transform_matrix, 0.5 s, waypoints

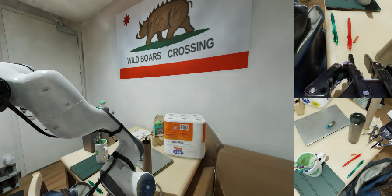R 512 -144 64, 17 78 -61, 98 -9 16, 28. Camera 224 -624 575, 74 66 -11, 67 -75 -2
matrix: -0.068 0.984 0.166 0.512 0.625 -0.088 0.776 -0.144 0.778 0.156 -0.609 0.064; gripper: 0.028

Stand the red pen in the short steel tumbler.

matrix: -0.047 0.983 0.180 0.512 0.627 -0.112 0.771 -0.076 0.778 0.149 -0.611 0.032; gripper: 0.029
